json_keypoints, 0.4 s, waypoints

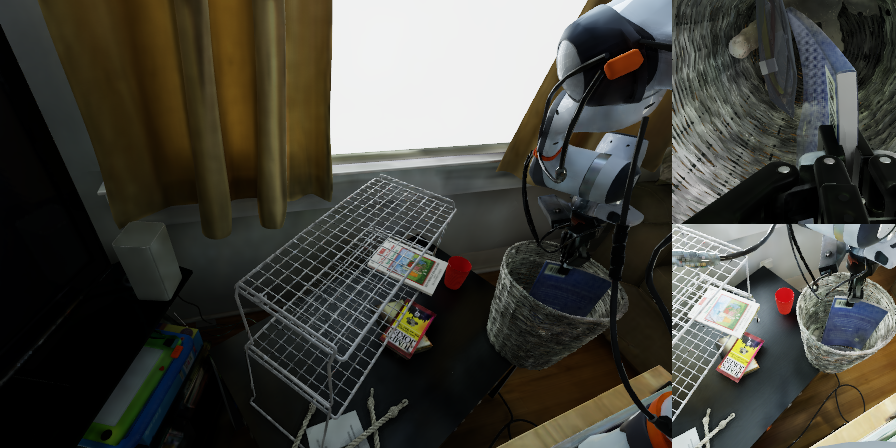R 376 -338 280, -14 6 -99, 78 -61 -15, 10. Camera 24 455 868, 73 -31 -61, -35 -94 5
{"arm": {"points": [392.9, -344.8, 398.4, 364.4, -328.5, 282.0, 387.8, -347.0, 277.5]}}

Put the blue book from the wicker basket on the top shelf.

{"arm": {"points": [424.7, -333.4, 530.7, 402.2, -317.4, 413.4, 419.6, -327.7, 410.5]}}
